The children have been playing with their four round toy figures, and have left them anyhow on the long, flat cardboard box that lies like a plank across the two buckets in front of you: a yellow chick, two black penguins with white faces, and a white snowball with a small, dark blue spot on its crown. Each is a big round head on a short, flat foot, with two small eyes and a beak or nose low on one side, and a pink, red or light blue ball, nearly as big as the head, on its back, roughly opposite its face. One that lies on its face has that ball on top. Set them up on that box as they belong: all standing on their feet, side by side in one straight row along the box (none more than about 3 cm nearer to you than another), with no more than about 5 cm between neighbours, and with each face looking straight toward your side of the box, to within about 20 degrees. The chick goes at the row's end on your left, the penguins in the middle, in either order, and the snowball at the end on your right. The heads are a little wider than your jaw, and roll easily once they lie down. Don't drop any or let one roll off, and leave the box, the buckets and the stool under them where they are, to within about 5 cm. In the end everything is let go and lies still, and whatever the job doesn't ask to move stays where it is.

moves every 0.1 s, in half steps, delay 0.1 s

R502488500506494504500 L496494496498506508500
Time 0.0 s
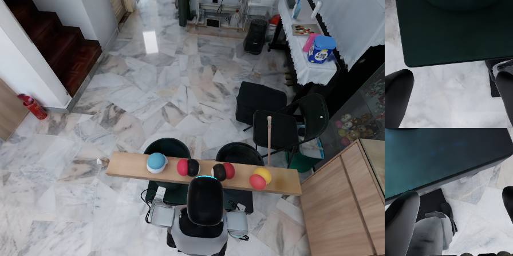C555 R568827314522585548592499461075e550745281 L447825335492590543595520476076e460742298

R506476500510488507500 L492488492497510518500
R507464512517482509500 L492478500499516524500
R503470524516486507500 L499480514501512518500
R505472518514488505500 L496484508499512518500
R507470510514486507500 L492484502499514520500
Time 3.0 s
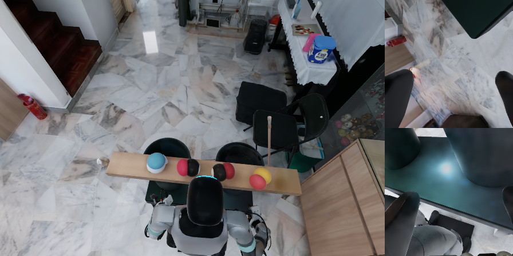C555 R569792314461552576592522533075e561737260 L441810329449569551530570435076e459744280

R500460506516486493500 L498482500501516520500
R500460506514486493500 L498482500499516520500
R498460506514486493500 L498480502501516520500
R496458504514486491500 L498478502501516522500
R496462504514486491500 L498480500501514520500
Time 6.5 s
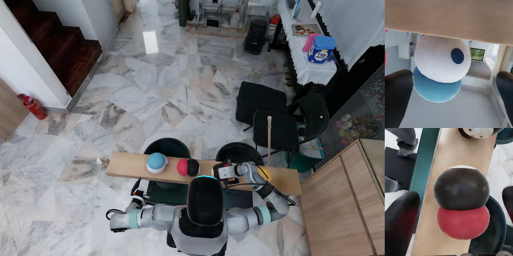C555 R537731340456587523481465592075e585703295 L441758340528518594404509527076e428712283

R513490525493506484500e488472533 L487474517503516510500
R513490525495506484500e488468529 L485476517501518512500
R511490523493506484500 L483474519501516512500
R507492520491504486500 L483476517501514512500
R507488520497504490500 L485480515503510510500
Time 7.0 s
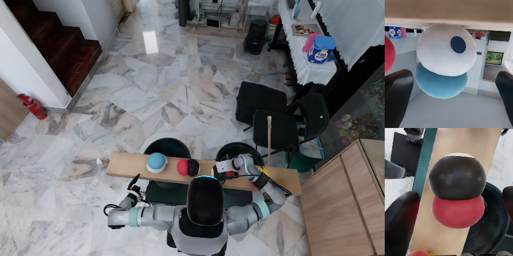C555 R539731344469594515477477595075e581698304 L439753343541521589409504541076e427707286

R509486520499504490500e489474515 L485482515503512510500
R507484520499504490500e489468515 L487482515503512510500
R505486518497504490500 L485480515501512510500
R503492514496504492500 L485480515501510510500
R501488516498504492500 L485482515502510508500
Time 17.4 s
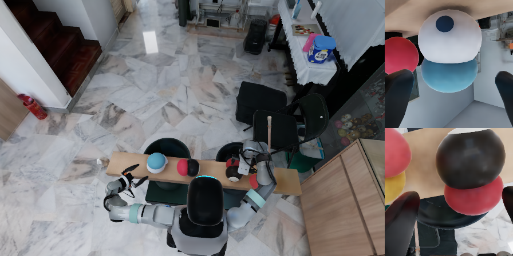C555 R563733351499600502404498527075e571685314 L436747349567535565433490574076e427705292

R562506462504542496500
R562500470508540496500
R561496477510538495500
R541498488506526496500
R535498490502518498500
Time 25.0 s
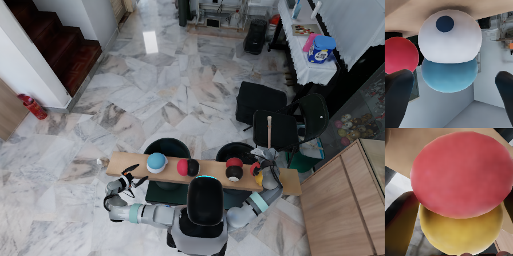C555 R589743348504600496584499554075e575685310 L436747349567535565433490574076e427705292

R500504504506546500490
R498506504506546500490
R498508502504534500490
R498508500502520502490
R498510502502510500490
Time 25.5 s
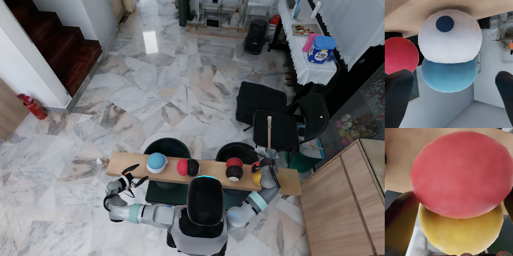C555 R589745349503600500597497522075e574687312 L436747349567535565433490574076e427705292

R500510502500506498490
R498508502
hold
hold
R500502500500500500514
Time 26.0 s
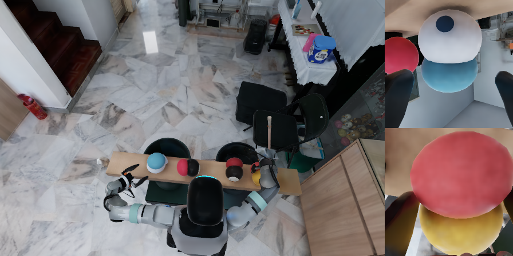C555 R589746349503600500598497518075e574688312 L436747349567535565433490574076e427705292

hold
hold
hold
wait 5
R500478500
R500456500
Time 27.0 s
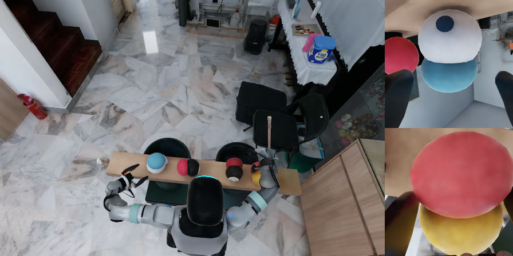C555 R589746349503600500598497517076e574688312 L436747349567535565433490574076e427705292

R504448498506498508500
R512454491511498515500
R513470487517496525500
R507480490522494531500
R511492483526492535500
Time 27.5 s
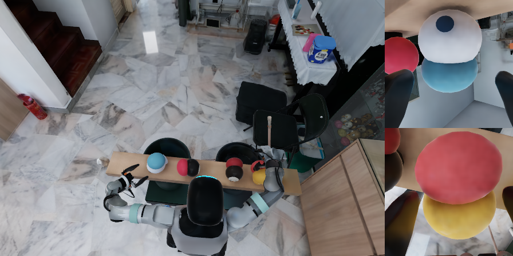C555 R590737348491599509598508517076e577684307 L436747349567535565433490574076e427705292

R505496484528490538500
R511498479530488538500
R509498481532486538500
R517502477536488534500
R519504475538490534500
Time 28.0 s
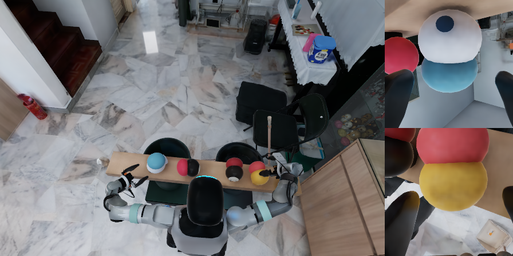C555 R594737342467591524593527524076e582687297 L436747349567535565433490574076e427705292

R521510473544490528500
R523512475549490523500
R519518479555490513500
R515520485556492503500
R509524489558494495500
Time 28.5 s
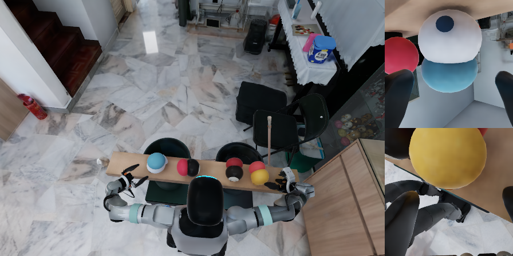C555 R599745332447572545584537539076e586695290 L436747349567535565433490574076e427705292

R504532492556498491500
R500532494555502487500
R500522496551506487500
R501504510545504487500
R502500508537508490500
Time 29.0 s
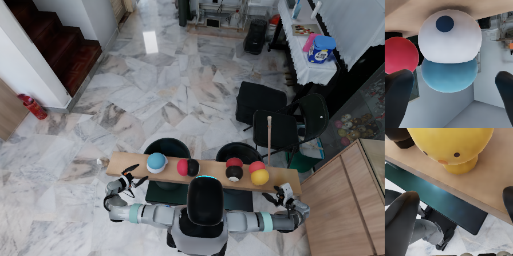C555 R598755327450558564585520548076e587704283 L436747349567535565433490574076e427705292

R506504500530510492500
R506508492524510495500
R506504496520508495500
R510504493516506493500
R508504492510506495500
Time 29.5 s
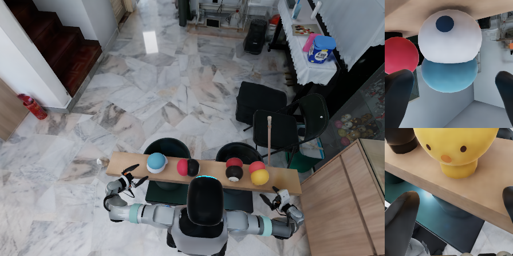C555 R596758327455543578588508547076e585712278 L436747349567535565433490574076e427705292

R506504492510508497500
R506504494512508497500
R502506498516510499500
R506506496516512497500
R508500494512508497500
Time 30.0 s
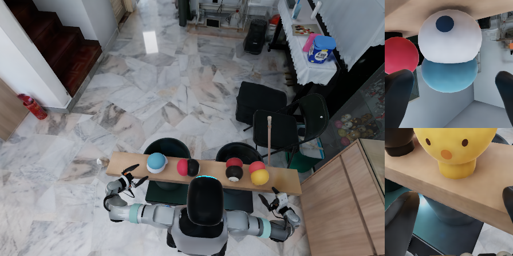C555 R596760327459535585591503542076e584717276 L436747349567535565433490574076e427705292

R510498493506504496500e493512486
R510498493e497504488
R506502492
R506500494
R504502492
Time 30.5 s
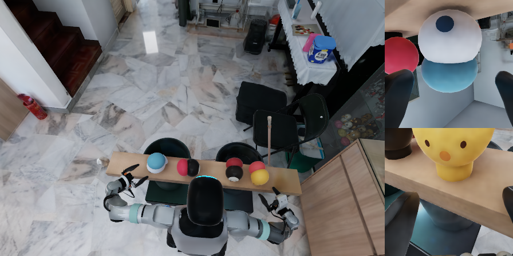C555 R596760327461531587591500540076e582720275 L436747349567535565433490574076e427705292

R504502494
R500500496
hold
hold
hold
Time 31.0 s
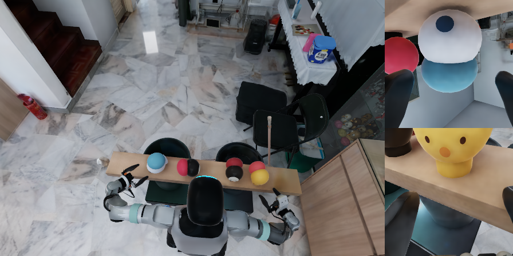C555 R597760326462532587592501540076e582720274 L436747349567535565433490574076e427705292

hold
R487508523
R475516546
R463524560
R463524556
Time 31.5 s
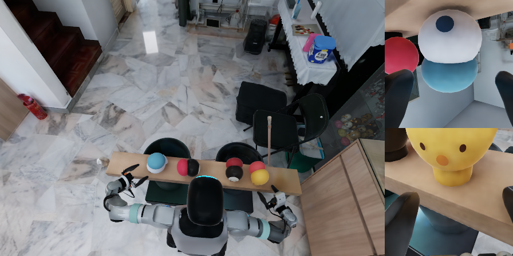C555 R595761332463531588592499539076e582720276 L436747349567535565433490574076e427705292

R472520538
R476516531496500504500
R478512531
R478510533
R479510527
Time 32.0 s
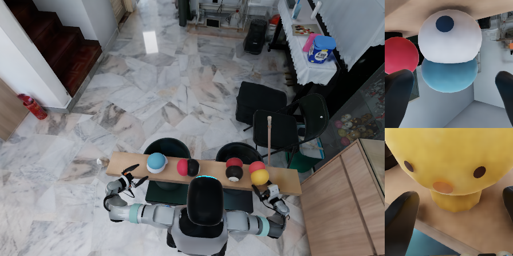C555 R590763341463531588592499539076e582721280 L436747349567535565433490574076e427705292

R483508523
R487508517
R490506509498498502465
R492506504498498502465
R494506500498500502478
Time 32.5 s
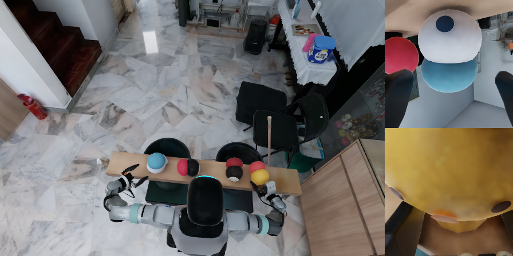C555 R588764345463531587592500539063e582722282 L436747349567535565433490574076e427705292

R496504500498500502486
R494504500498500502486
R496504500498500502486
R496492500
R496478498
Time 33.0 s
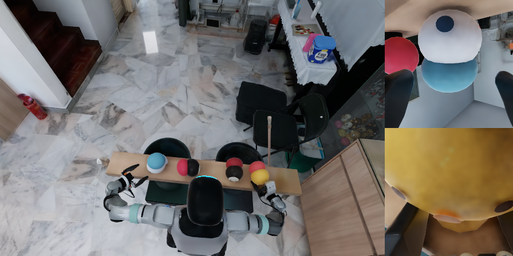C555 R588764345463532587592500539055e582721282 L436747349567535565433490574076e427705292

R494480500
R496482504e503494490
R498490506e498504492
R502488508
R501484512506500500490
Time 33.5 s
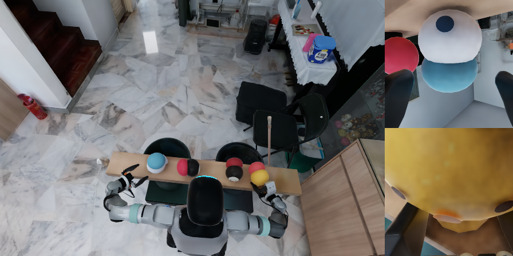C555 R587763344462535586592502540055e583719280 L436747349567535565433490574076e427705292

R501488510
R502490506
R504492504
R502494502
hold
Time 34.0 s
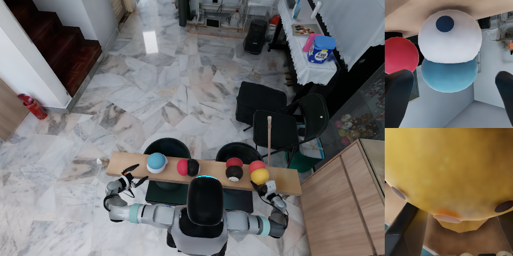C555 R587762345462533586592501540055e583718280 L436747349567535565433490574076e427705292

hold
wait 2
R491492478502500502490
R480484459
R469474444504500506490
R459466444509502510490
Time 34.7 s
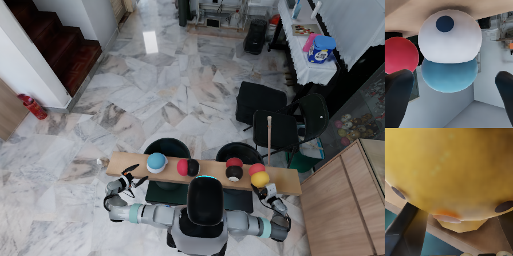C555 R587762340462534586592501540055e584716277 L436747349567535565433490574076e427705292

R459468448509502510490
R453468451509502510490
R447472449509500512490
R441476445509498512490
R431484448507498514490
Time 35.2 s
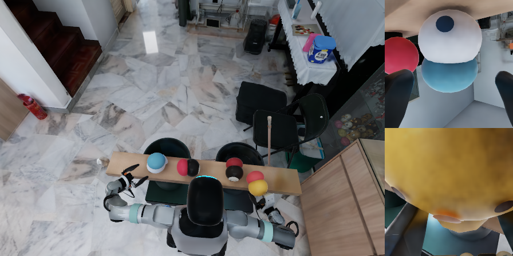C555 R579755328463529588593505537055e586707269 L436747349567535565433490574076e427705292

R423488452505498514490
R432492462503496512490
R424500470503494512490
R418506475503496512490
R410508475501494514490e484526467
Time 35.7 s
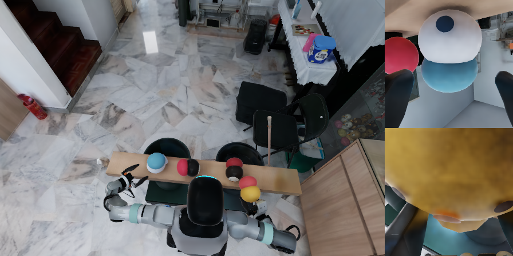C555 R565752320461521590592509538055e585706265 L436747349567535565433490574076e427705292

R409512483499494512490
R408512499501496510490
R404512505501494510490
R432510498498494508490
R434512506498496506490
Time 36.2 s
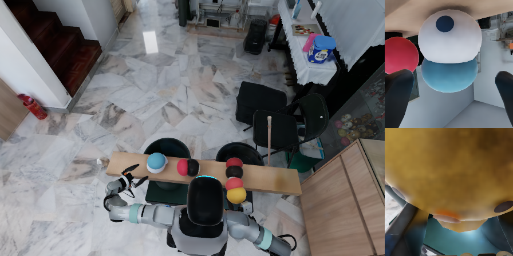C555 R548754320458517589591515539055e581714260 L436747349567535565433490574076e427705292

R429514518
R421512522498498506490
R428514530494500502490
R432514540494504500490
R442510533
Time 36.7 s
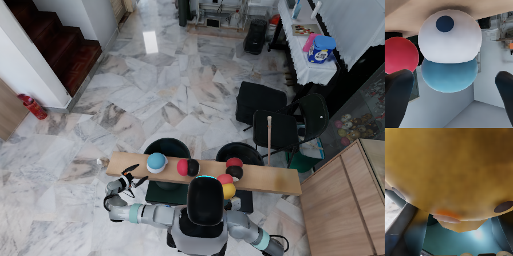C555 R538757326460516590591515538055e578721261 L436747349567535565433490574076e427705292

R452510541494504498490
R459510552492506494490
R459506560492508494490
R467510556490512493490
R475510550490512493490
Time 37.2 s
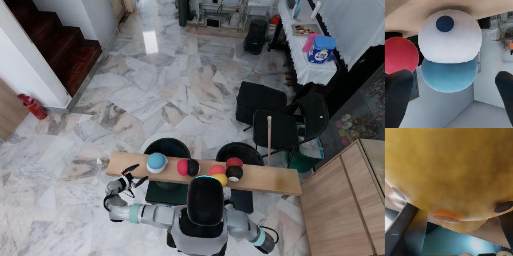C555 R530758339466520592594511532055e574730267 L436747349567535565433490574076e427705292

R478508541490510495490
R482504529494506496490
R483502523494508496490
R487502521496510494490
R487504519494510492490
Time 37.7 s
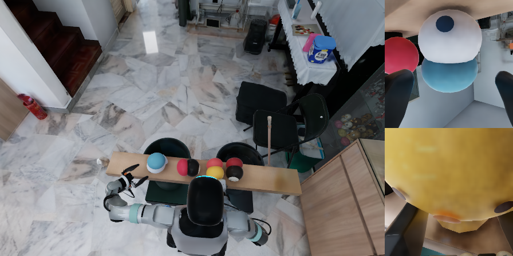C555 R528761349478528593597505522055e570736275 L436747349567535565433490574076e427705292

R487502517496506494490
R487502513496504496490
R486498507
R486500503
R486502501500500502490
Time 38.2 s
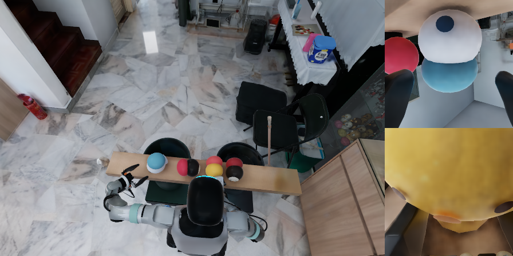C555 R528763352485533593599500516055e568738278 L436747349567535565433490574076e427705292

R484502501e482512495
R484504499502500500490
R486502499
R486502497
R486502497
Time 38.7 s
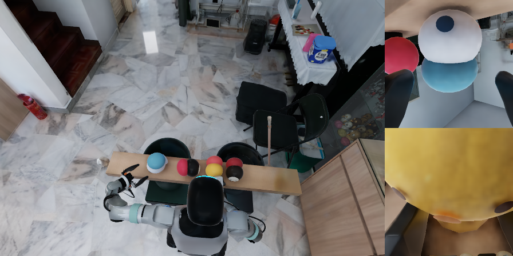C555 R528764353487532594599500514055e566739277 L436747349567535565433490574076e427705292

R486500497498496502514
R486500495498498502507
R486500495
R486500495
R488500495
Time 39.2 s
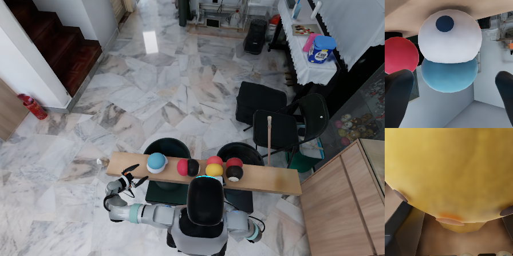C555 R528764353488532594599500513063e565739278 L436747349567535565433490574076e427705292

R490500497
R494500496500498500506
R496500498500498500506
hold
hold
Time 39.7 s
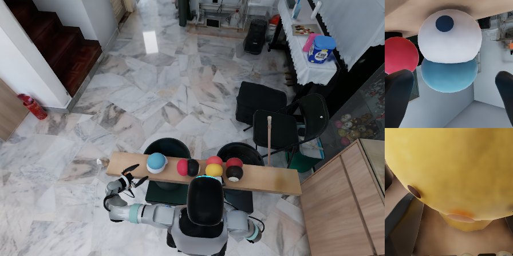C555 R527764352486533593599500515067e565739277 L436747349567535565433490574076e427705292

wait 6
R503498480500500500508
R506496460500500500508
R508494435500496498505
R510490425498490498500
R505490448500492500500
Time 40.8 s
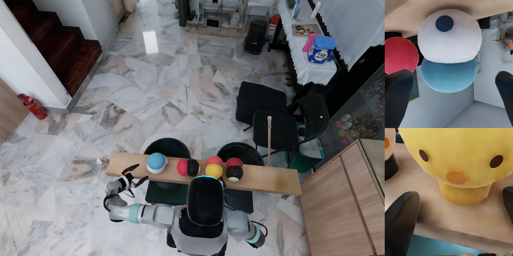C555 R528764344485534593599500517074e568737272 L436747349567535565433490574076e427705292

R494484460498480500500
R486482463494468500500
R480478457490460499500
R474476459488460501500
R466472464488460499500
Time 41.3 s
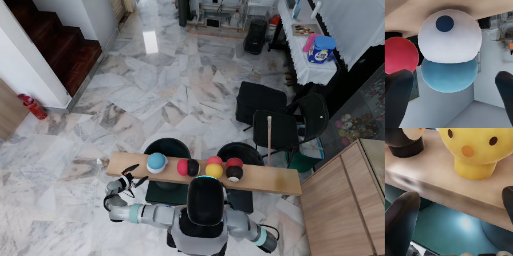C555 R528762335470538587594497534074e576729268 L436747349567535565433490574076e427705292

R460470468486460497500
R453466477486458497500
R451464481486458497500
R449462489488458495500
R450460495486460495500
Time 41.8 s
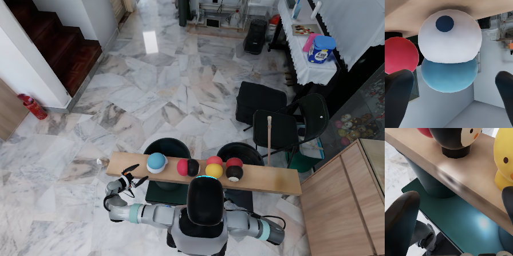C555 R517754329443547567576499565074e582720276 L436747349567535565433490574076e427705292

R454460505486460493500
R461462510485458491500
R471462526487458489500
R480464537487460489500
R491466553487466485500
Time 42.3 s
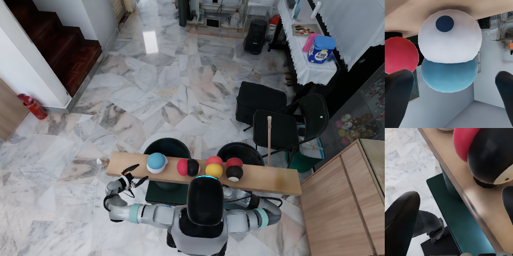C555 R507743332427554542549499587074e581717294 L436747349567535565433490574076e427705292

R494464562487466483500
R496464568489470479500
R496468568489472475500
R490474567492478468500
R488476565494484464500
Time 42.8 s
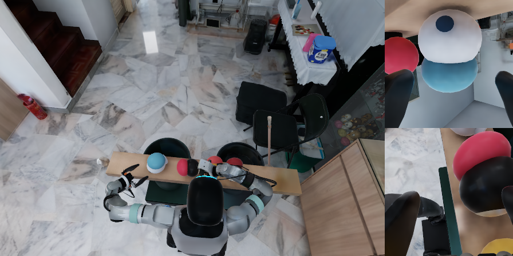C555 R503735343427567515520500598074e573707313 L436747349567535565433490574076e427705292

R483482553494488460500
R483484549496492462500
R492490537497498474500
R492488535499502476500
R488486531501500476500
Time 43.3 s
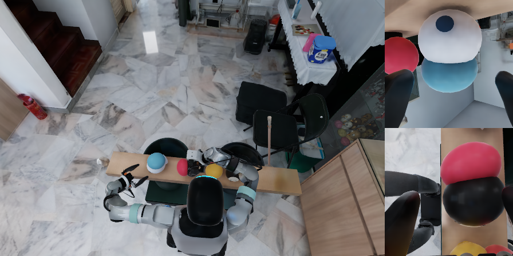C555 R498733350447585502506501600074e557695325 L436747349567535565433490574076e427705292

R482482529501498476500
R489486527501500476500
R489488525503500478500
R489486523503500482500
R491486523503502486500
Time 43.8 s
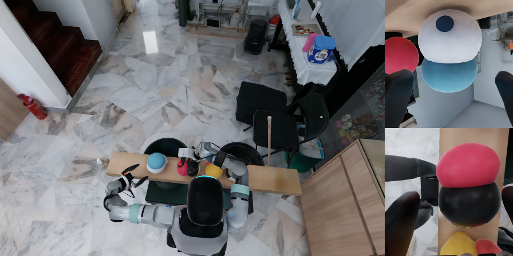C555 R495733352463593498501503600074e545689327 L436747349567535565433490574076e427705292

R495484520506504492500
R495486518505502490500
R495490516505498484500
R495492518505498478500
R499490520505502486500
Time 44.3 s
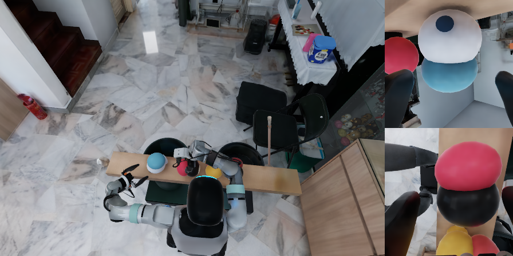C555 R493734352477597495498504600074e536686327 L436747349567535565433490574076e427705292

R501486518506504496500
R503482518506506502500
R499482514506504504500
R499482514506504504500
R497482514506504504500
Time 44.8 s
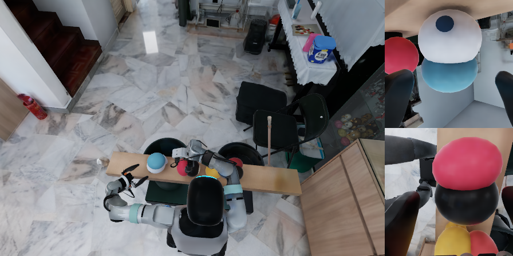C555 R493734353483598495498505600074e533686326 L436747349567535565433490574076e427705292

R497486512506502504500
R496490508
R498494504
hold
hold
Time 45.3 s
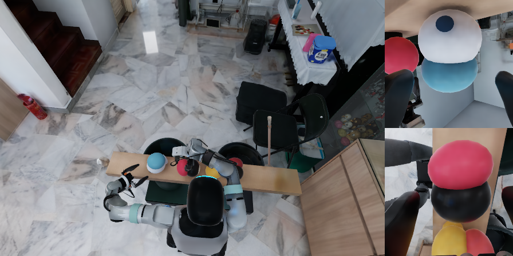C555 R493732355481598498499502600074e533685326 L436747349567535565433490574076e427705292

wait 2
R500528502
R502554504498500498500
R500546500
R498542498
R502546500
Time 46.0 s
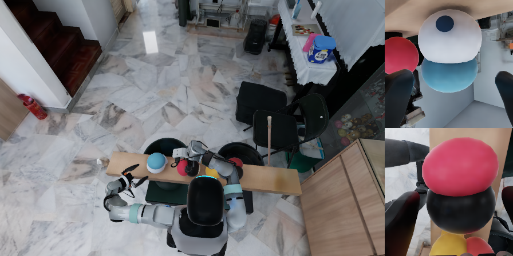C555 R493738355481598497499503600074e533689327 L436747349567535565433490574076e427705292

R500544498
R498534496
R498532496
R502524496
R502516496
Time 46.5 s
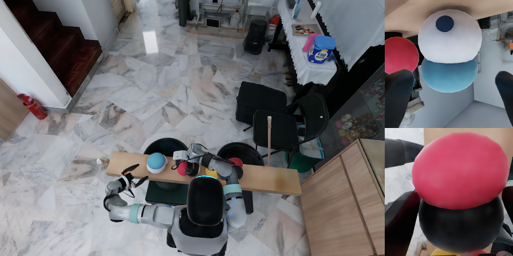C555 R493745356481598498499502600075e533693328 L436747349567535565433490574076e427705292

R504514496
R504512496500500498485
R504512496500500498485
R502512496498500498486
R502510496
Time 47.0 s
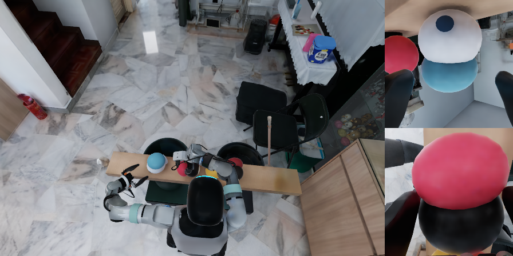C555 R493746356480598498499502600075e533693328 L436747349567535565433490574076e427705292

R504510496
R504488496
R504468496
R502470496
R500484496
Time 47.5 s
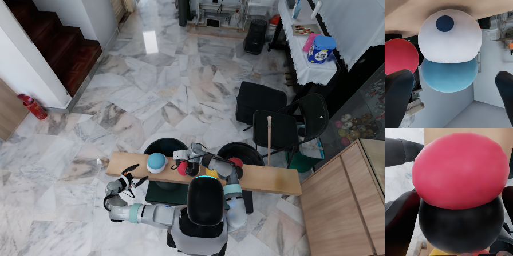C555 R493744356481598498499502600075e533692328 L436747349567535565433490574076e427705292

R500496496
R500496496
R500498498
R498498498
R498498496
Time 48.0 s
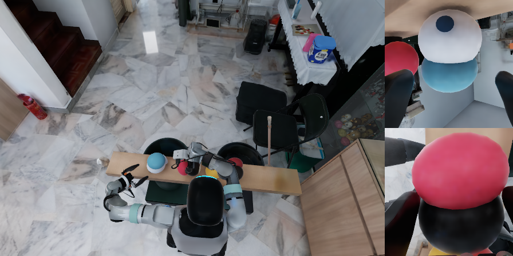C555 R494742355482598498499502600075e533691327 L436747349567535565433490574076e427705292

hold
hold
hold
hold
hold
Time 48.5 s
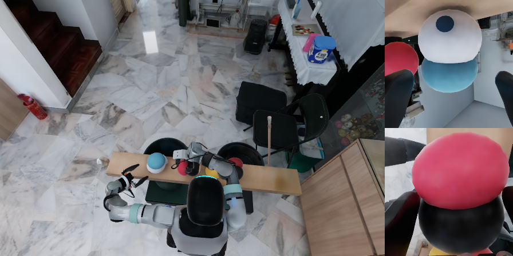C555 R493742355482598497499502600075e534690327 L436747349567535565433490574076e427705292

R508476504500502504490
R518454507500504508490
R531424508501510516490
R534412502499512520490
R546402501499516520490
R554400501499520520490
